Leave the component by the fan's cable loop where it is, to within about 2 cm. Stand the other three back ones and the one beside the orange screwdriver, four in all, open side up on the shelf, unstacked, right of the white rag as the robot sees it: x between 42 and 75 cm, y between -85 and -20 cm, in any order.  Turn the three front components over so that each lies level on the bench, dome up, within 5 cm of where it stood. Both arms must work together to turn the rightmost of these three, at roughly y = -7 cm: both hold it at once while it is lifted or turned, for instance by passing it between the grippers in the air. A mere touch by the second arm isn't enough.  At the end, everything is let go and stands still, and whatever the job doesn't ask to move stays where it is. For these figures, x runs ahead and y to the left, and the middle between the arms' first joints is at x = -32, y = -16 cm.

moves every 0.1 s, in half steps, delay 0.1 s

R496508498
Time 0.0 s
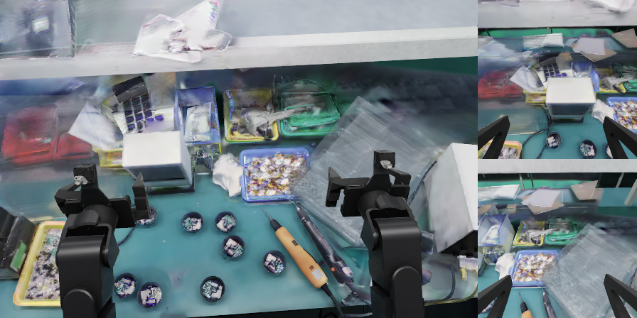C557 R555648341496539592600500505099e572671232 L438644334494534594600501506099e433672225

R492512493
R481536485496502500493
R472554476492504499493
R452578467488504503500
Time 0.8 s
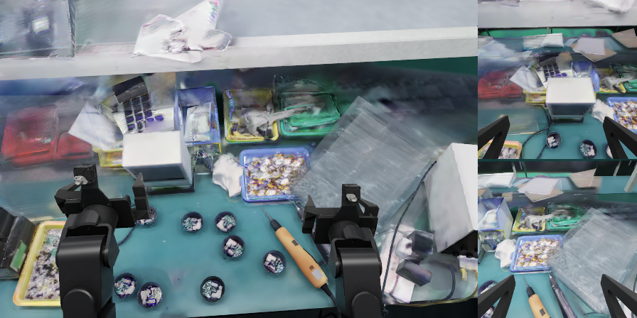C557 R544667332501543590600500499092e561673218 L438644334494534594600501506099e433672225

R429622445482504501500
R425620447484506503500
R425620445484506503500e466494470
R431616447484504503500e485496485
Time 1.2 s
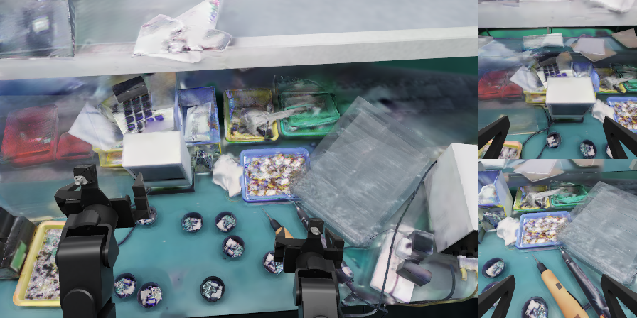C557 R532688323506549587600500493092e553672209 L438644334494534594600501506099e433672225

R435604452486500499500
R453586459488502499500
R454574463488502501500e492500503
R466548476492502501500e511504517
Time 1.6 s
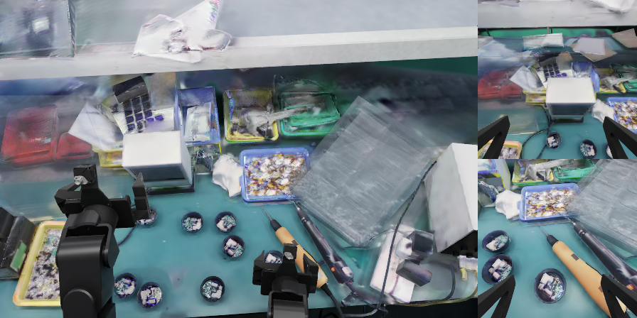C557 R523706315509555583599500490092e550671206 L438644334494534594600501506099e433672225

R473530486
R494510502
R500502506
R499498508
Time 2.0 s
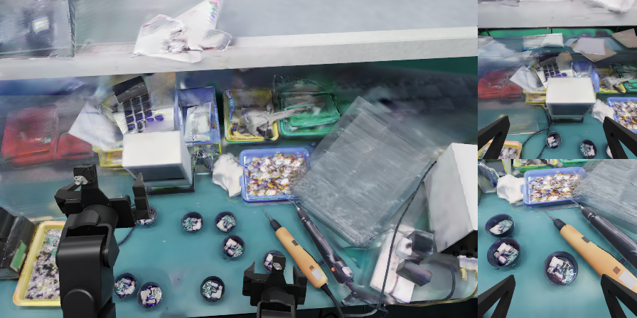C557 R518712311508558581600500490092e550671207 L438644334494534594600501506099e433672225

R501496508
R501496508
R500498504
hold
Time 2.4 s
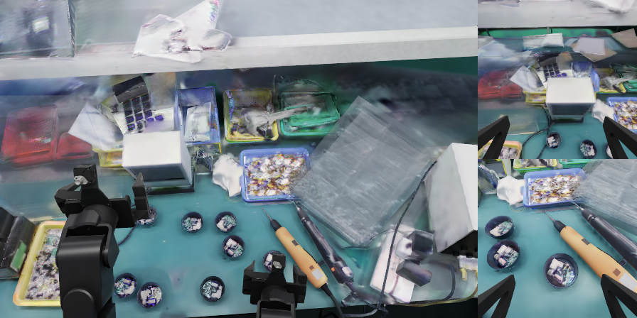C557 R518711312508558581600500490092e550671208 L438644334494534594600501506099e433672225

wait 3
R501504508
R503508514
R506518524
R512530529e529508548
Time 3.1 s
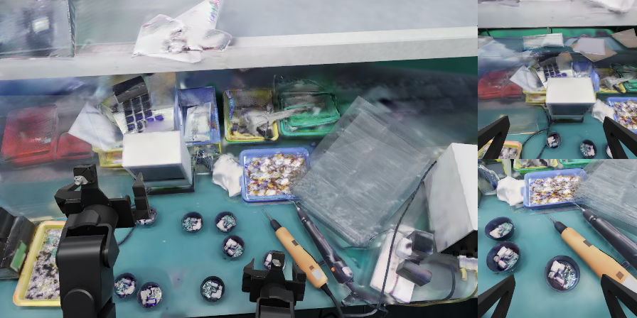C557 R518712314508557582600501490092e550672210 L438644334494534594600501506099e433672225

R516548531e532508556
R514554533500496494500
R505558516
R506556506
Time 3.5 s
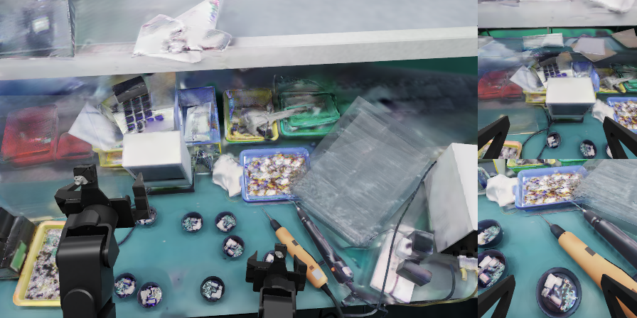C557 R521720320508556582599500490092e554673219 L438644334494534594600501506099e433672225

R504544500e510502525
R502532500e512502525
R494514502
R504512498
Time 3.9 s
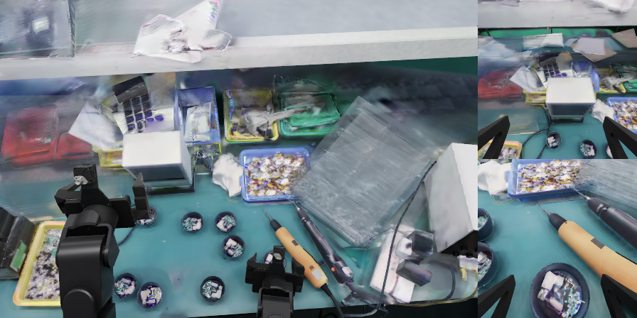C557 R520727321509558581599501489092e554673223 L438644334494534594600501506099e433672225

R502508498
R502504498
hold
hold
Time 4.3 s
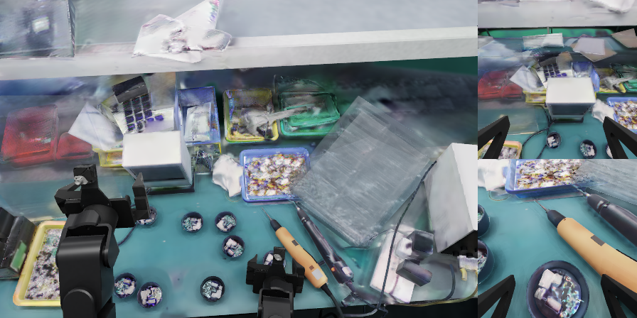C557 R521729321509558581599500489092e555673224 L438644334494534594600501506099e433672225

hold
R502500500500500500460
R502500502500500500460
R502500500500500498470
R502500500500500498487
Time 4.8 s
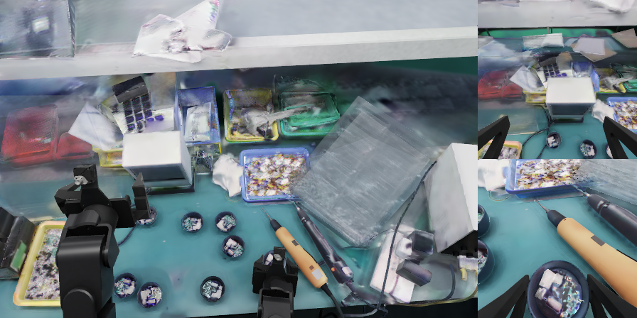C557 R521729321509558581599500489061e555673224 L438644334494534594600501506099e433672225

R500500500500498500487
R500500500500498500487
R502488502
R502480500
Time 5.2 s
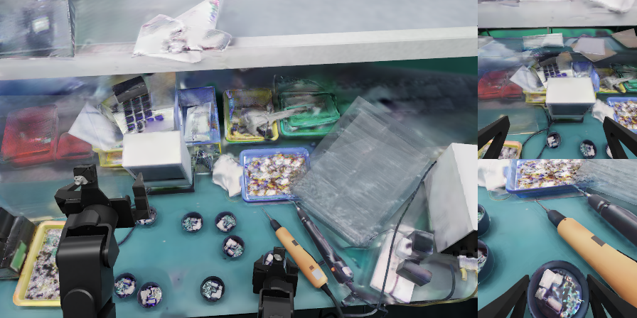C557 R521729321509558581599500489061e555673224 L438644334494534594600501506099e433672225

R502458504
R502436506
R509408521e534498508
R518396527e543498517
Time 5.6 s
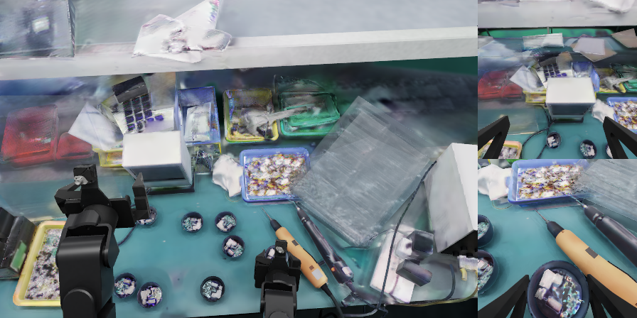C557 R522721323509560580599499489061e558673225 L438644334494534594600501506099e433672225

R529382548508500501490
R536370568510502503490
R539366579510500505490
R551370580510500503490
